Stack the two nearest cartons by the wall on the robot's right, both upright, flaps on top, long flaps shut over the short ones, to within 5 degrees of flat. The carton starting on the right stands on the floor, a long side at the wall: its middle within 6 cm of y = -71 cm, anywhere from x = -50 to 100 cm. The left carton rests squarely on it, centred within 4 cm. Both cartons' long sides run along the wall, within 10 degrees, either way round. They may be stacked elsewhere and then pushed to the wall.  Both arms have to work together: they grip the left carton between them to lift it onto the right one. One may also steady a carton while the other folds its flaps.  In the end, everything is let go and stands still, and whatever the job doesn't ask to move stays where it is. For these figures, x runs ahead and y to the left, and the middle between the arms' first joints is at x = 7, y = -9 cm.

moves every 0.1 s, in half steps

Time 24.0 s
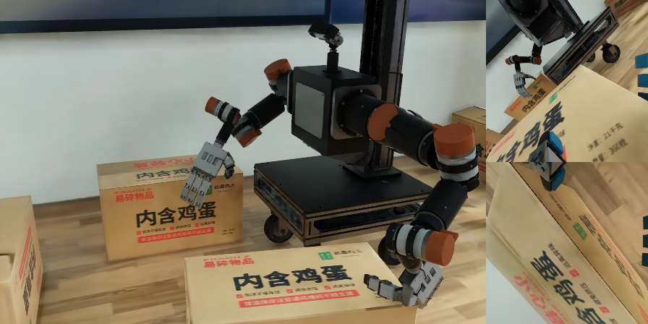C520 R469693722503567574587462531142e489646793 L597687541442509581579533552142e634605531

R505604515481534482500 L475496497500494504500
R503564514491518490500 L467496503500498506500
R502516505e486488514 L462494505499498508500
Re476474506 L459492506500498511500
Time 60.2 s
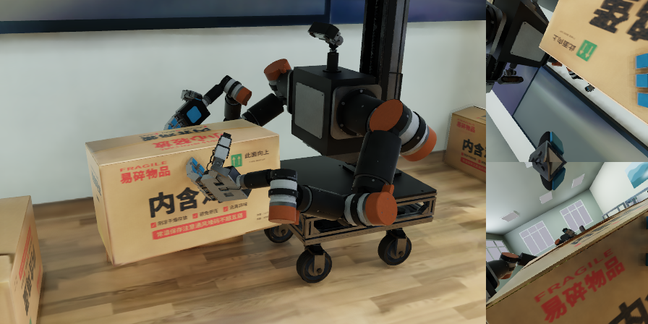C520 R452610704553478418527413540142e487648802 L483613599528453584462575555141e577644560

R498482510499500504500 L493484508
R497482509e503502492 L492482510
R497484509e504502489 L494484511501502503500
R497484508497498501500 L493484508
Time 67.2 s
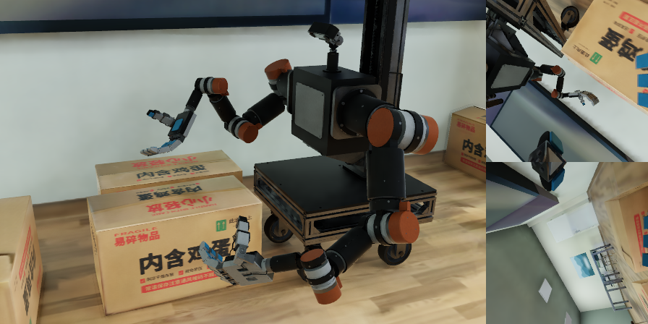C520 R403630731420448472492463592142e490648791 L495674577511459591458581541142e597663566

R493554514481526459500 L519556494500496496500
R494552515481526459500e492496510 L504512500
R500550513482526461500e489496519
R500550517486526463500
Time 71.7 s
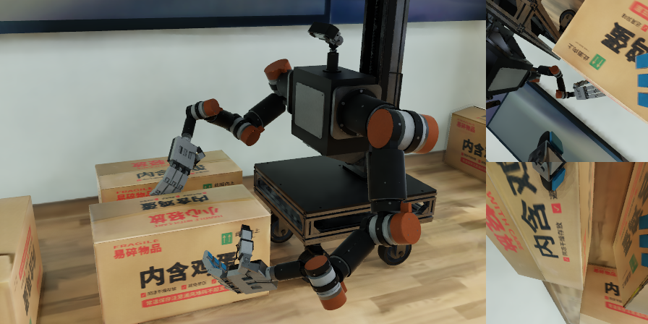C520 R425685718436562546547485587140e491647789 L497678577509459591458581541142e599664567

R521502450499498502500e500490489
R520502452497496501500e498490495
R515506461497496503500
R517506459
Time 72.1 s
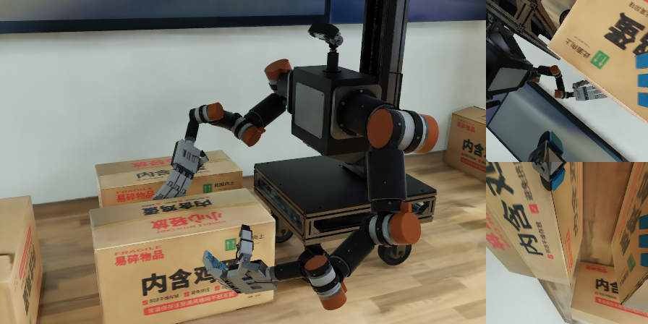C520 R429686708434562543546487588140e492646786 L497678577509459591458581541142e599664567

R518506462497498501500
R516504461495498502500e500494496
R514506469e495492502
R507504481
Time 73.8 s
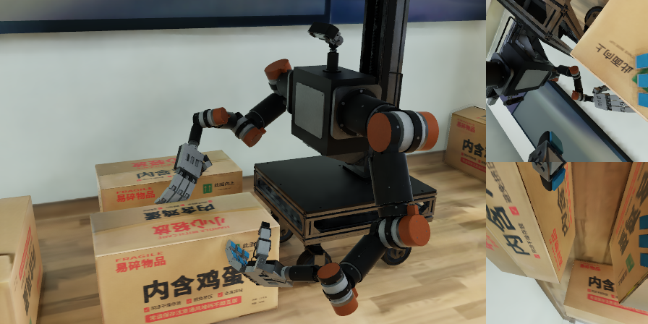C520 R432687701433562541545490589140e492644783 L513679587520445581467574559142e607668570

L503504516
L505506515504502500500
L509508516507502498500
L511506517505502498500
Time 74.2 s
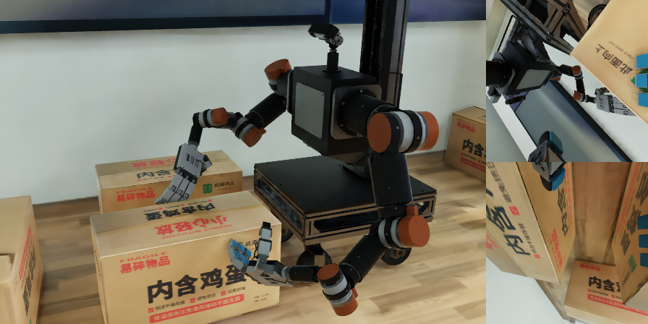C520 R432687701433562541545490589139e492644783 L514680590521442579469572561141e608669571

L512508519505504498500
L512508519505504498500
R503500497 L513508517505504498500
R504500495 L513510517505502498500
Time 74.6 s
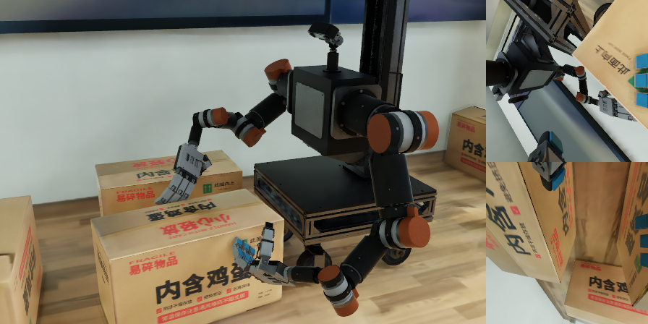C520 R432687701433562541545490589138e492644784 L517682594521439576471571565139e609670573

L513510517506502500500
L512508515
L507504511503502499500
L506504507
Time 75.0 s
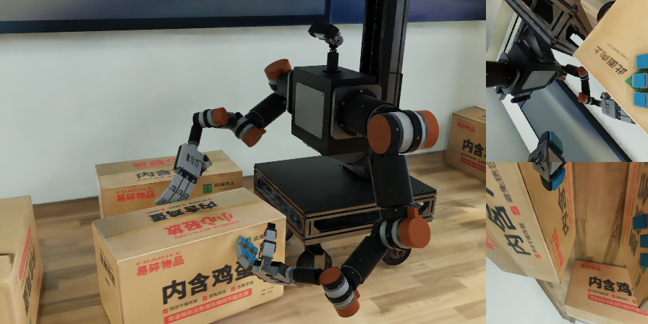C520 R432687701433562541545490589137e492644784 L519683596522437574472569567137e610671575

L504502501
L503502499
L501500498
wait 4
R489496502503490510500 L491500484496494500500
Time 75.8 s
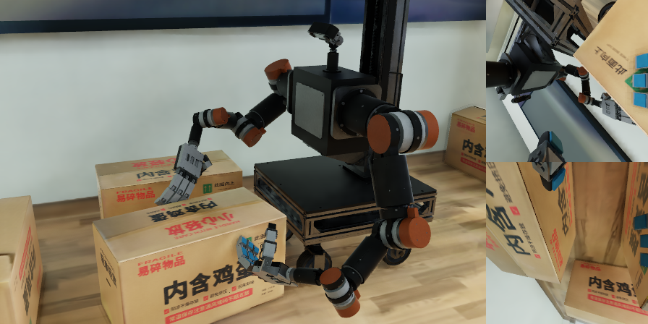C520 R432687701431560540544490589139e492644784 L519683595522437575472569566139e610671574

R478490509507482522500 L482500468490488503500
R467486514512478530500 L471498462485484507500
R460484515515474535500 L462496458480480508500
R462478511514472537500e481492527 L453494470480480508500
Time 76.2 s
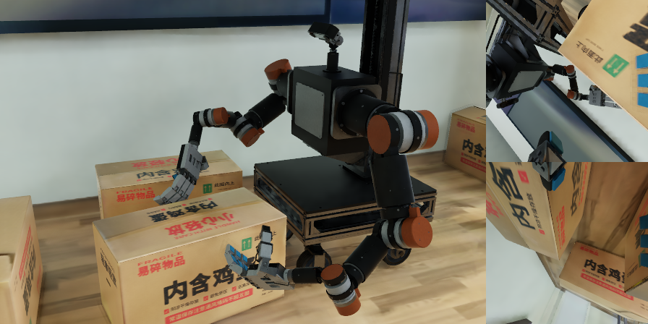C520 R425683703412538530528490595141e490644786 L511683587514448584461575553142e610671574

R462478510516470538500e481492527 L447494481482480508500
R463478508517470540500 L447494493484482509500
R469478503516470538500 L450494503486486510500
R471478502516470538500 L473496503492492505500
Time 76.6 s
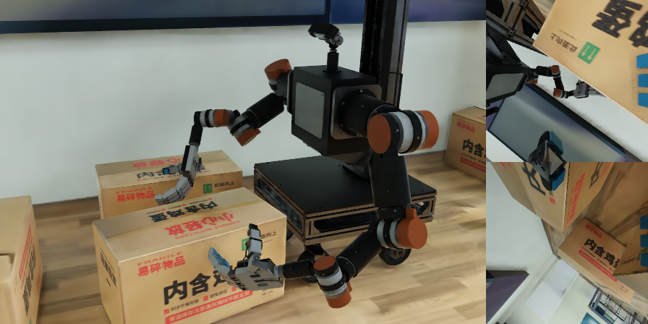C520 R417678704401507510508484598141e488643791 L501682586506458591450578539142e608672578

R473476499514472537500 L496498500
R478476496514472537500
R479476494516470538500
R482476491518470537500
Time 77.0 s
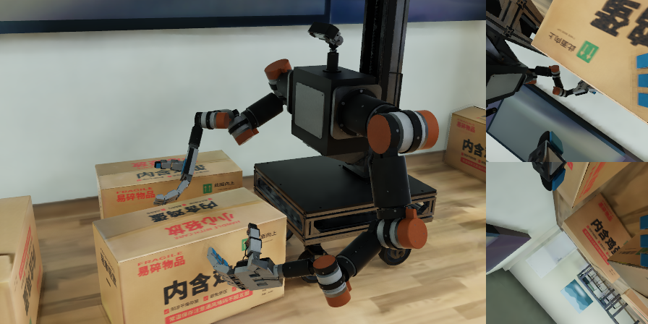C520 R412673702404478485492472596141e486643795 L501682586506459591450578538142e608672578

R486476491516470538500
R489476490516470538500
R491478490517472536500
R497476486516472538500
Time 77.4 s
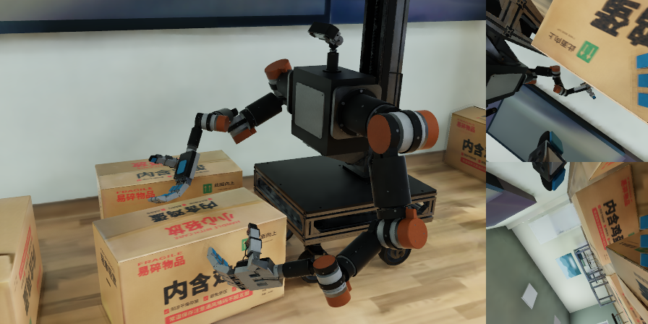C520 R411667699420455460481456588141e485642798 L501682586506459591450578538142e608672578

R501478485516470538500e504510506
R503482486518470539500e507512505
R507484486517472536500 Le503496491
R513484483517472536500 Le504496489
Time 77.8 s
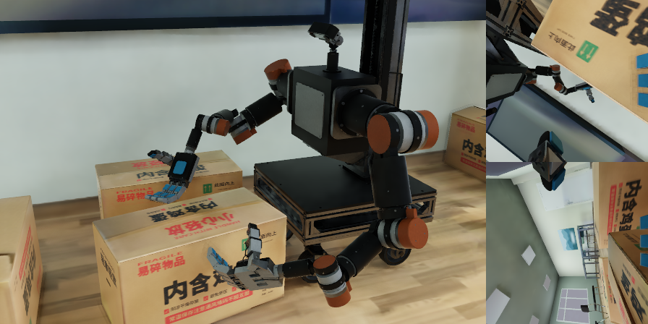C520 R412663695448442437477439576141e485643800 L501682586506459591450578538143e609672577

R513484483516472538500
R517490483518472539500
R521492482518472539500e506510507
R528496483518470539500e511516506
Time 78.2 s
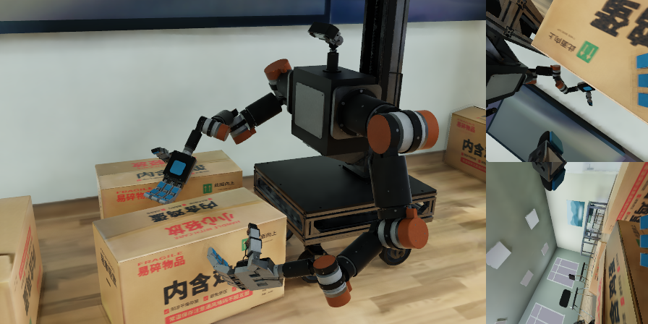C520 R417661691483441421482423561141e485644802 L501682586506459591450578538143e609672577

R530502483516472538500
R533506485516474538500
R538512484518472539500
R544518484517472540500
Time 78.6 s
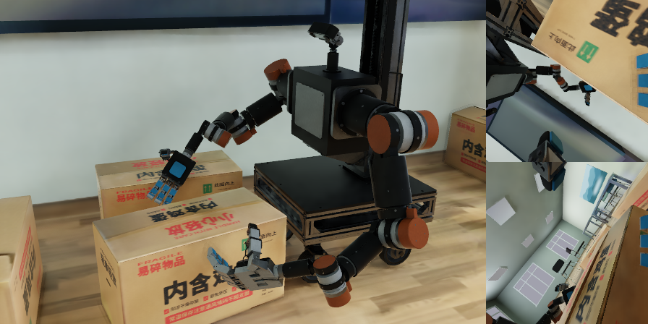C520 R425662687517452414495413548141e486645804 L501682586506459591450578538143e609672577

R546524485515474540500e514520507
R552534487516472538500e519524507
R557540489516474538500
R560548492515474535500
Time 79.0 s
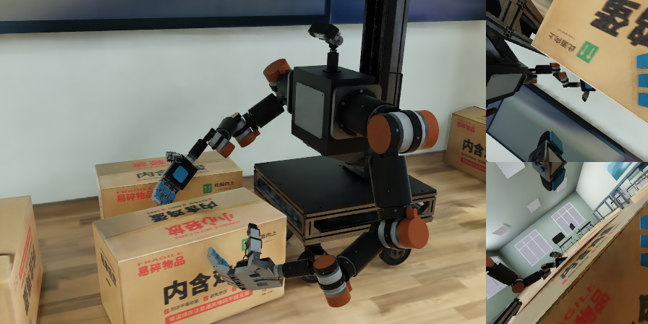C520 R437670684547472416513409538141e489650806 L501682586506459591450578538143e609672577

R564554494514474533500
R549546499508482524500
R537536499507486515500
R517518500504492508500
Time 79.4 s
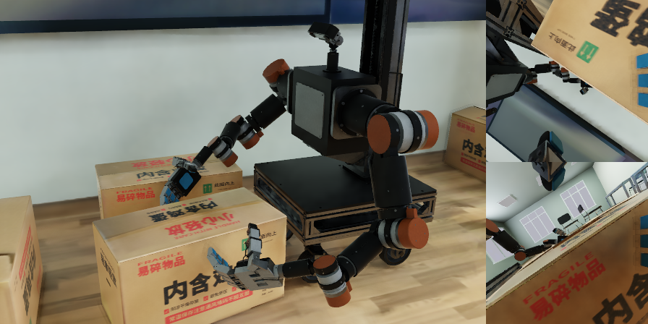C520 R447678684562486422523409535141e492654808 L501682586506459591450578538143e609672577

R502502501
hold
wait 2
R508498501501502498500 L497498509502502501500
R517498500500504496500 L495496519
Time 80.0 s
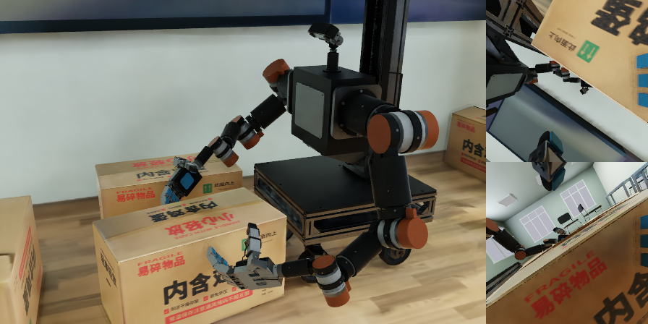C520 R448678684561485422523409535141e492654808 L500682587507458591450577539143e608672577

R517500495 L494496517
R510500491 L495500513
R506500489 L494500511
R505500491 L495500509
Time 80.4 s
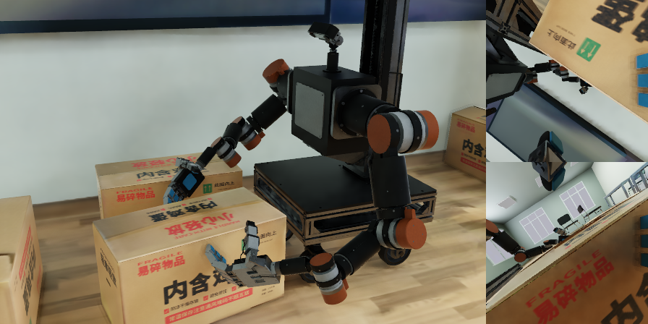C520 R450678682560485422522409535141e494655807 L499681590507458591450577539142e608672578

R505500493 L497500508
R505500493 L497500508
R508494496 L498496506
R509488499 L499492504
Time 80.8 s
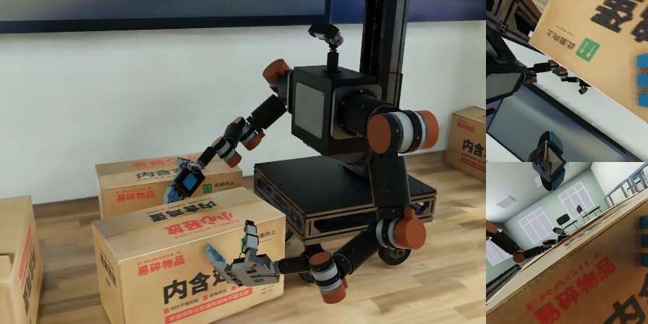C520 R450678682560485421523409534142e494655807 L499681590506459591450577539142e608672579

R508482501 L500490504
R500500500500500500500 L500500500
R500500500 L500500500
R503504497 L497492503
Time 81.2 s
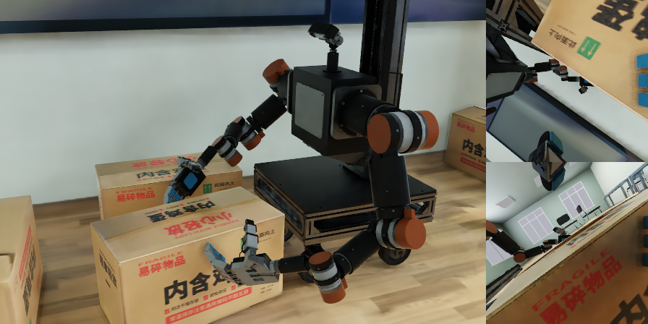C520 R450677682559485421523409534142e493655807 L498680590507458591450577539143e608672578

R501504496
hold
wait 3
R503500497
R504500495
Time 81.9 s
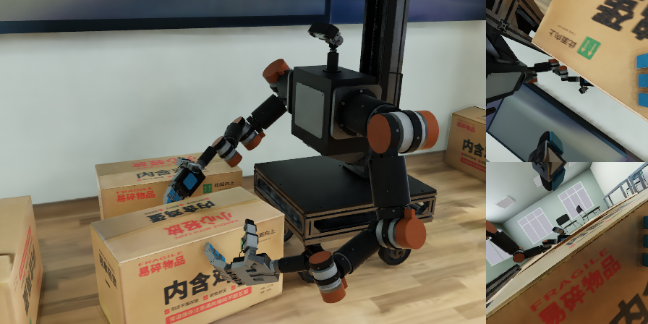C520 R450677682559485421523409534142e494655807 L498680590507458591450577539143e608672578

R504500495
R504500495
R503500497
R505500498
R505500498
R503500497
R503500497
R505500498
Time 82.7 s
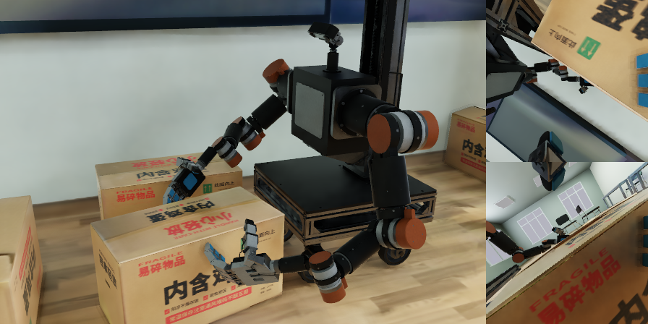C520 R450678682559485421523409534142e494655806 L498680590506458591450577539143e608672578

R505500498
R503500497
hold
R505500498
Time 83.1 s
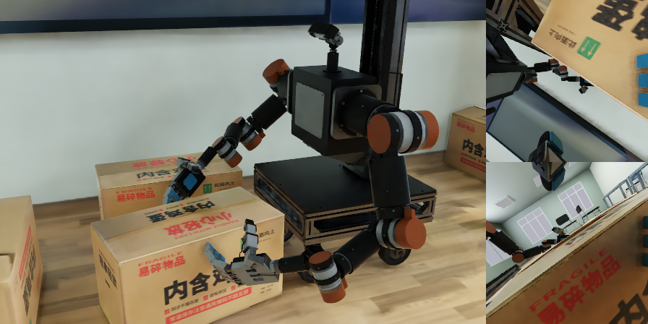C520 R450678682559485421523409534142e494655806 L498680590506458591450577539142e608672578

R505500498
R503498497
R503500499
R503500499
R503500497
R506500496 L500500504
R506498496 L500500506
R506500496
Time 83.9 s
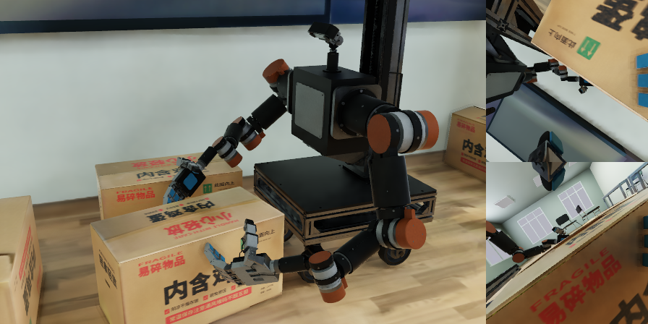C520 R450678682559485421523409534142e494655806 L498680590506458591450577539142e608672578

R504500495
R504500495
R504500495
R504500495
R504500495
R506500496
R506500496
R504500495
R504500495
R504500495
R504500495
R506500496
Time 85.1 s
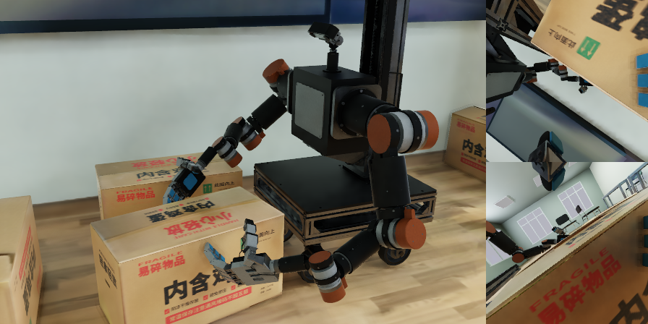C520 R450678682559485421523409534142e494655806 L498680590506458591450577539142e608672578

R506500496
R504500495
R504500495
R504496495 L501498503
R504492495 L501494503
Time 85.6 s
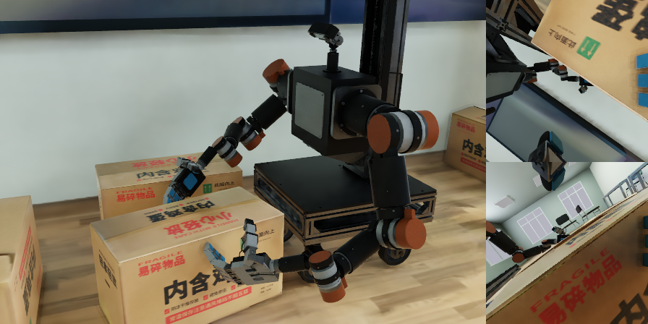C520 R450677682559486421523409534142e494655806 L498680590506458591450577539142e608672578

R506486496 L501490503
R505480498 L499488502
R503478499 L499484502
R501476498 L501482503
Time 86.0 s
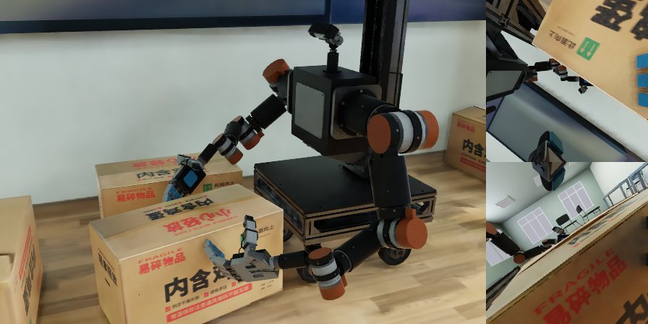C520 R450674681559486421523409534142e492654807 L498677590506458591450577539142e609672577

R501476498 L501482503
R503476499 L502480501
R503484497 L502488501
R503494497
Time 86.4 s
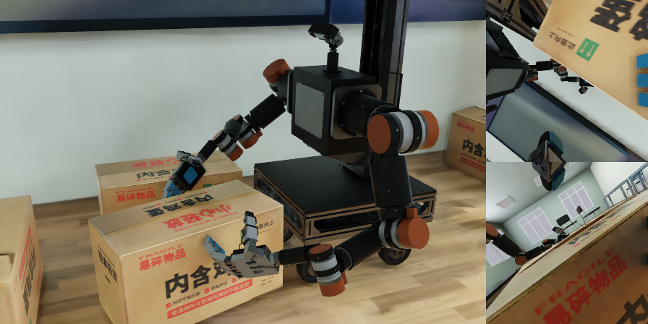C520 R451671681559486421523409534142e491652807 L498674590506458591450577539142e609672576

hold
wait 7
R504496500497498501500 L499496502
R506494500497500503500 L500494500
R508494501496500505500 L500492500
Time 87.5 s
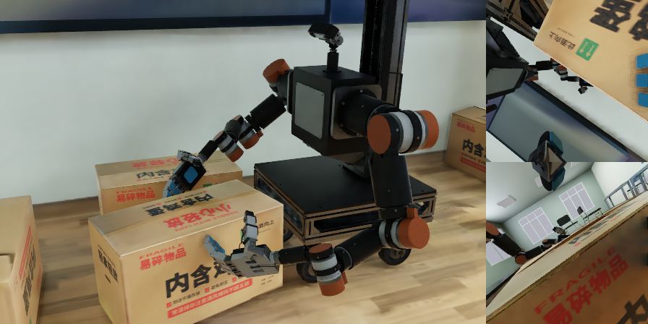C520 R451670681560486421525410535142e492653807 L498673590506458591450577539142e609671576

R508494501 L500492500499502502500
R508494501497500503500 L500492500
R508492501496502505500 L498492499499500502500
R508494501496502505500 L498492499
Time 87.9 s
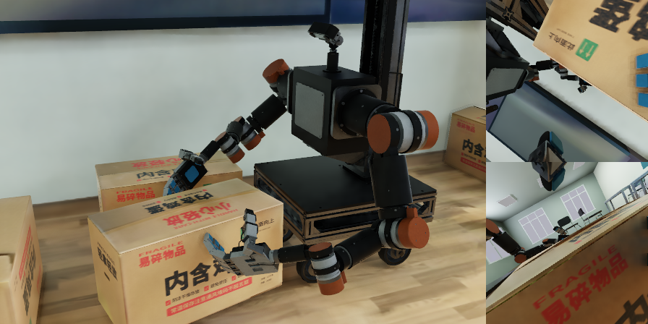C520 R452669682559486421528411537142e494655808 L498671590507459591449577539142e609671575

R508494501496500505500 L500492500499502502500
R508494501496500505500 L500492500
R508494501 L498492499499502502500
R508496501497500503500 L500492500
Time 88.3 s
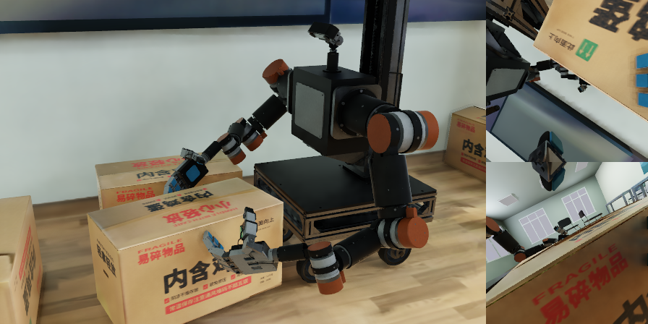C520 R453668683559486421531413538142e495657809 L498670590509460591449576539142e608671575

R508494501496500505500 L500492500
R507496498 L500496500
R505498498
hold
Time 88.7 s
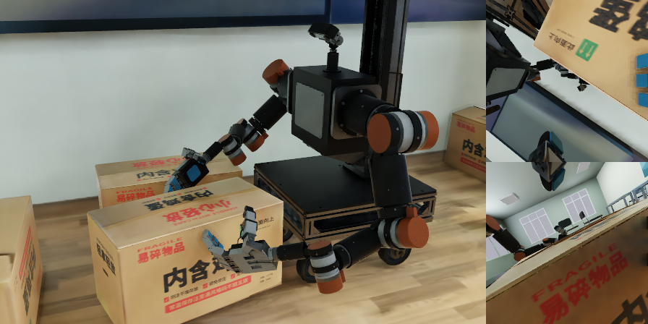C520 R454668683559486421533414539142e497658809 L498669590509460591449576539142e608670574

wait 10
R504488500499500502500 L500488500497502501500
R509476499499502504500 L498476499
R509472499 L496472499499502502500
R508474501497502503500 L496472499
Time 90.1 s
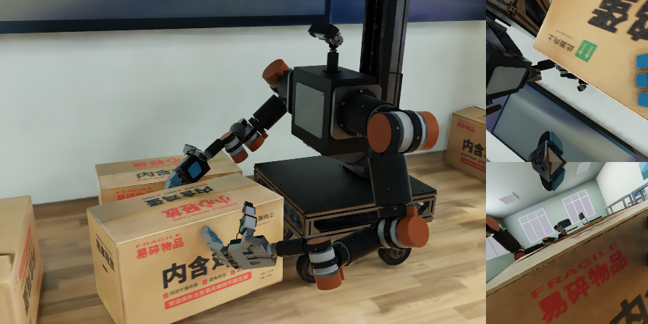C520 R455663683558487420535415539142e496658809 L497664589511460591449576539141e607669572

R506484500 L498482499
R507484498 L498484499499504502500
R506476500499500502500 L496476499
R504482500 L497484501
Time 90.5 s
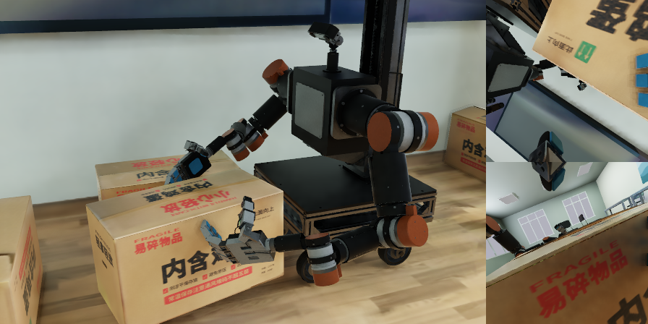C520 R456660683558487419537416539142e496658810 L496660589512461591449576540141e606668570

R504482500497500501500 L497484501
R506476500497502501500 L496476500500502500500
R504482500 L497484501
R505480498 L497482501
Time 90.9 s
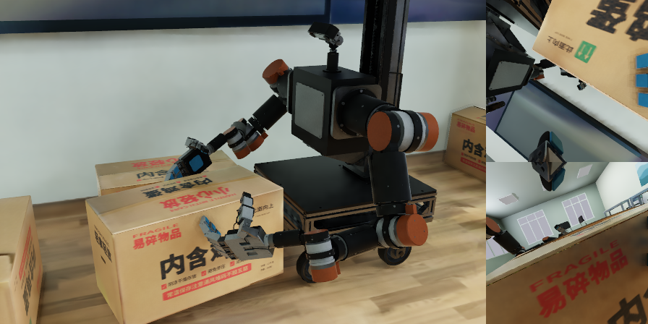C520 R456656683557487419538416540142e496657809 L496656589513461591449576540141e605667569

R504474500499500502500 L496476500500502500500
R504480500 L498482499
R504480500498502499500 L497482501497502501500
R504474500 L495476502500504500500
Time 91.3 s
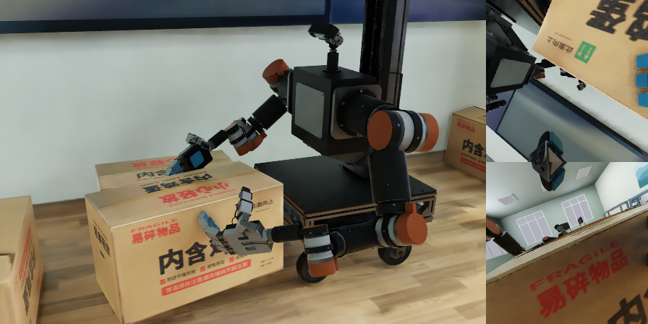C520 R457652684556487418539417539142e495656809 L495652589514461591449576541141e603665567

R504478500 L496482500
R502478501 L497482503
R501474503500502500500 L494476504
R503478503 L496482505497502501500
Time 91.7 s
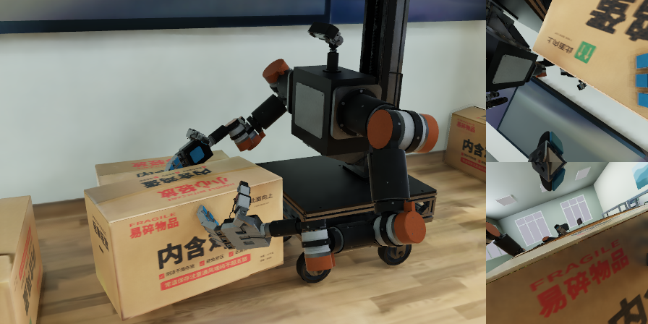C520 R457648684555487417539417539142e493655808 L494648589515461591450576541141e601664565

R503478503 L494482504
R500474504 L492476505500502500500
R500478504 L493480506
R500478504499502502500 L495480507500504500500
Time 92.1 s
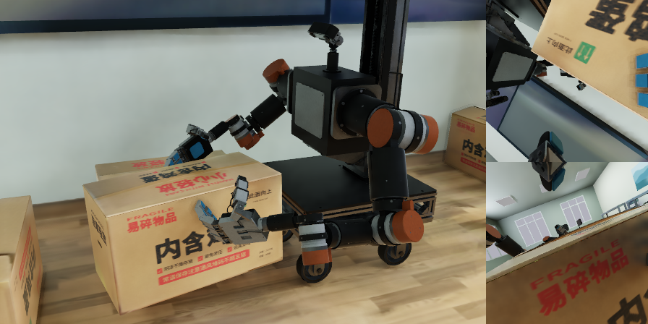C520 R456643686554487417540417538142e492654809 L492643590516461591450576542141e599662564

R500474506 L493476508
R500478506 L492480505
R500478506 L493480508
R499474508498502499500 L492476510
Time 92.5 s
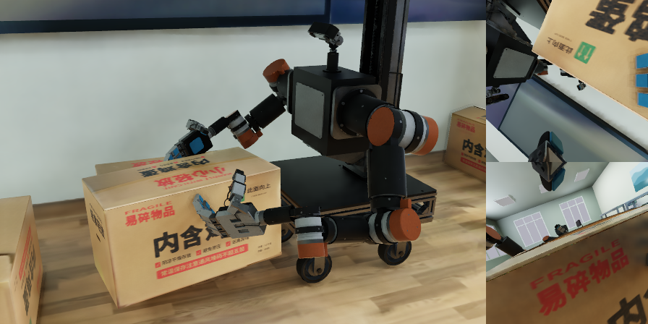C520 R456639687553488416540417538142e490652809 L490639591517461590451576542141e596660563

R499478508 L493480508499502502500
R497478508 L493480508
R497474509 L490476511500504500500
R499476508e502502494 L492478510
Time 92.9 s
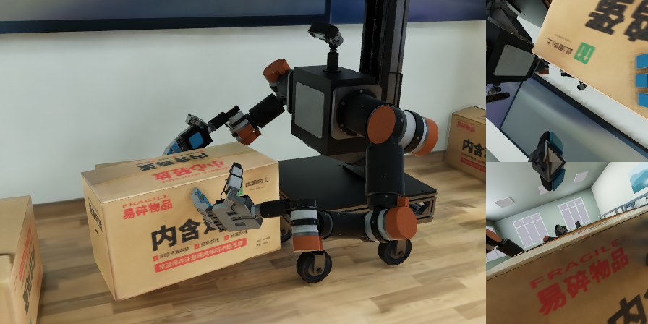C520 R455634690553487416541417538142e489651809 L489634593519461590451576543141e593658562

R499476508500502500500e505504491 L492478510
R499476508 L490478511
R497476508 L490478511
R499486504 L495488507
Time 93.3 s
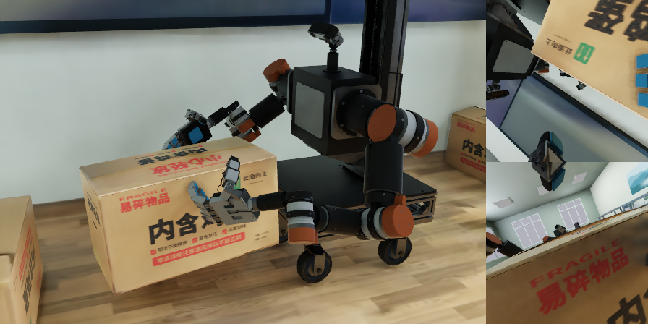C520 R454630691551487415541417537142e489651809 L487630594519461590451576543141e591656561

R502494501 L501496503
hold
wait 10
R501488503 L496490505500502500500
R499478508499502502500 L492480510
